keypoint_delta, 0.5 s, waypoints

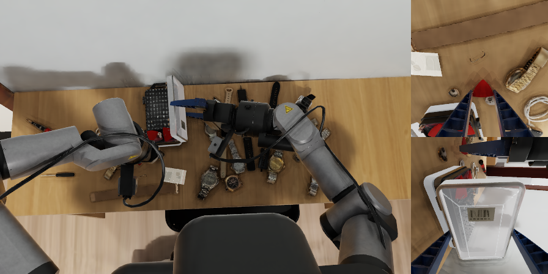R -63 968 310, -95 25 19, -26 -97 -2, 93. L -176 1020 197, 0 100 0, -100 0 6, 33. Camera 1050, 0 97 24, 100 0 0

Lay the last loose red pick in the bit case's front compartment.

R500500500497490500503510500 L501470501504501501495501502
